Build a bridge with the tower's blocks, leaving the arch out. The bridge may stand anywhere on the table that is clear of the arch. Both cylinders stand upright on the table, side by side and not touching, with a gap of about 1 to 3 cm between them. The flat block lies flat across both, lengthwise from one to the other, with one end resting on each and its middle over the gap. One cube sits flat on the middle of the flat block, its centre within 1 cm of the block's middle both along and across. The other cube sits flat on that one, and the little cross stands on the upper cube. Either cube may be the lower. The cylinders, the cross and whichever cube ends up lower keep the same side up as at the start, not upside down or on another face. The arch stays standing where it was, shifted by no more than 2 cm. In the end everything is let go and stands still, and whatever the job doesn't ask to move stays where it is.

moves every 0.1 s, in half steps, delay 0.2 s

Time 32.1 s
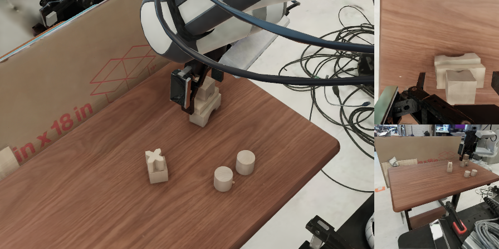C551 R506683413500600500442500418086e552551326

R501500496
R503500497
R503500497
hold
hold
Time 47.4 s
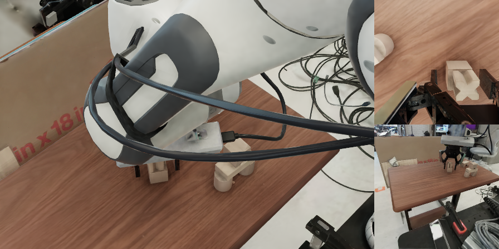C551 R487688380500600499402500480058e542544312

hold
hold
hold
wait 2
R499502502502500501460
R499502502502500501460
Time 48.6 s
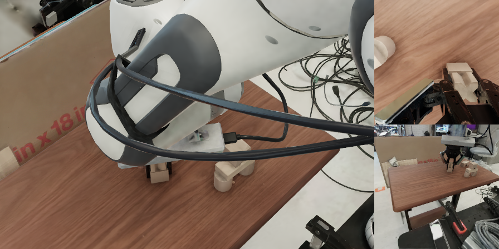C551 R488688380500600499402500480029e543544312

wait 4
R500492500
R500484500
R500448500
R502412499
R522380496498490499490
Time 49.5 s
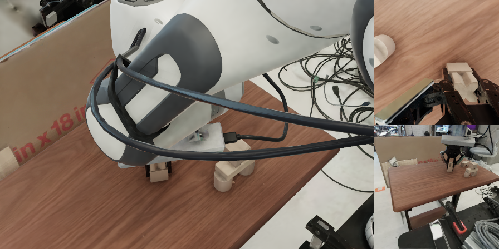C551 R488687380500600500402500480029e544543312

R542358494501482498490
R582380492501464498490
R618410490501452496490
R645456490501442496490
R657486494502438494490
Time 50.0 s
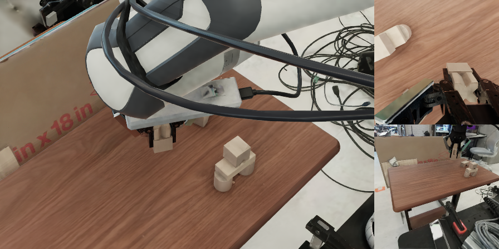C551 R491667381498600500405498470028e552534305

R633504497502446494490
R604508501504456495490
R561512500503470497490
R530512503505482497490
R513514504505488497490
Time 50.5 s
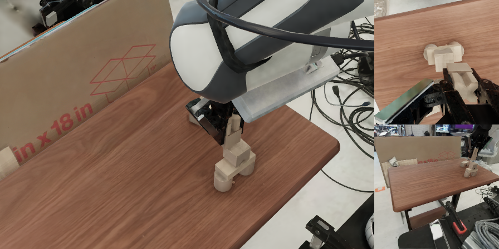C551 R515665379499600498419498442028e563527301

R506516506505492497490
R504516507503494497490
R503516511503496497490
R502514513503496497490
R500512515503496497490
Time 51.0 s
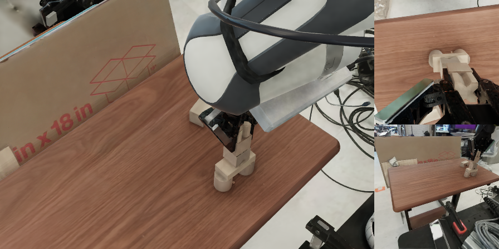C551 R518667378499600498422498438028e564526301

R500512515503496497490
R500510515503496497490
R502510515503496497490
R502510515503496497490
R502510513
R500508513
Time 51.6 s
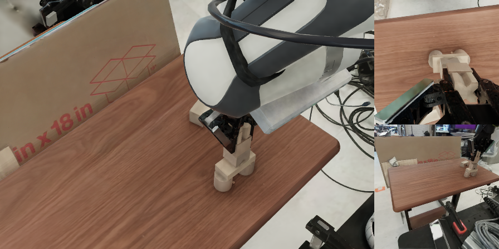C551 R518668378499600499422498437028e564527301

R499504510
R497500510
R496498507
R497498503
hold
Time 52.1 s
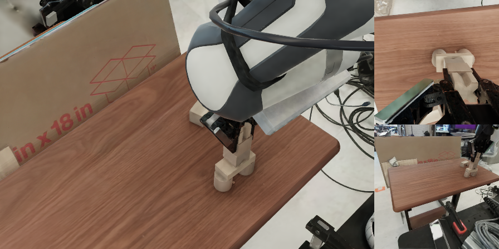C551 R518669380500600500423500436028e564527303

hold
R501498496
R501498496
R501498496
R501498496
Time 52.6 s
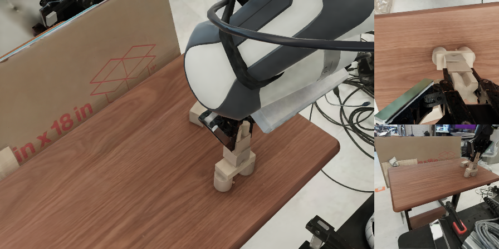C551 R518669380500600500423500436028e563528303

hold
hold
hold
R500498500500500500530
R500498500500500500530
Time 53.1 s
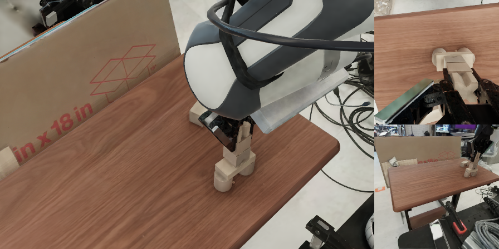C551 R518669380500600500423500437028e563528303

R501498498500500500529
R501498498500500500522
R501498498500500500510
hold
hold
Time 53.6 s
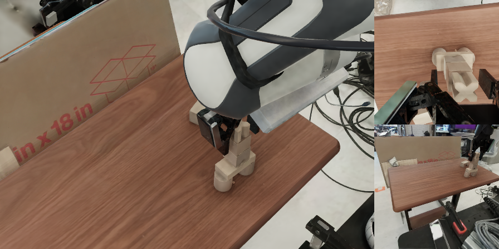C551 R518669380500600500423500437058e563527303

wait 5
R501492498
R501484498
R501452498
R500422500
R500398500
R500386500
R501410498
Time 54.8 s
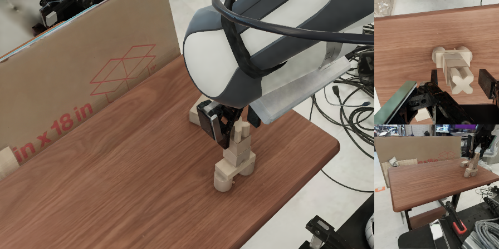C551 R518663380501600499423500437058e565526300

R503440497
R502474499
hold
R502508501
R502510501
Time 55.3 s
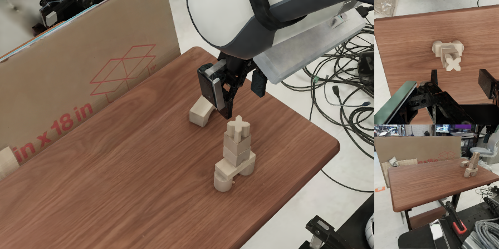C551 R518648380500600500423500437058e571522293

R502510501
R500510500
R500510500
R498508501
R498506501
R497502503
R497500503
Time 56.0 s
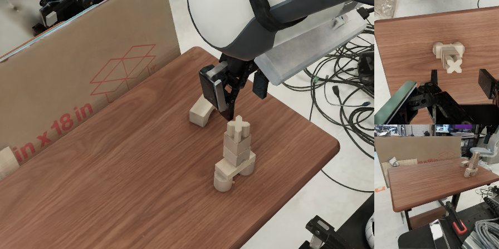C551 R518649379500600499422500437058e571522293

R497498503
R497498503
hold
hold
hold
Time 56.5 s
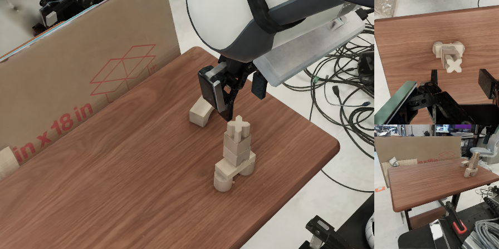C551 R518649380500600500423500437058e571522293

hold
hold
hold
hold
hold
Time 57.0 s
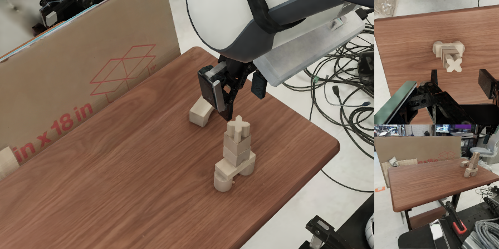C551 R518649380500600500423500437058e571522293

hold
hold
hold
hold
hold
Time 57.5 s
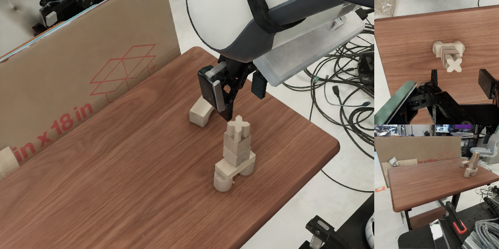C551 R518649380500600500423500437058e571522293

hold
hold
hold
hold
hold
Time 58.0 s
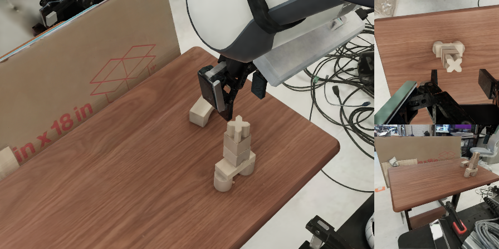C551 R518649380500600500423500437058e571522293

done
